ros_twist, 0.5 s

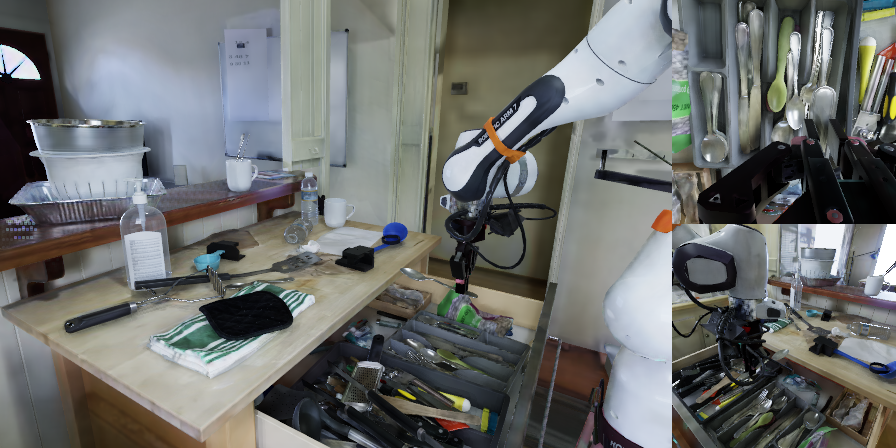R 363 -195 44, -2 3 -100, -12 99 3, 16. Camera 26 629 430, 63 -73 -28, -75 -66 1

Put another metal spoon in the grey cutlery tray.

twist: {linear: {x: -0.033, y: -0.016, z: -0.246}, angular: {x: 0.01, y: 0.00, z: -0.03}}
gripper: {position: 0.000}
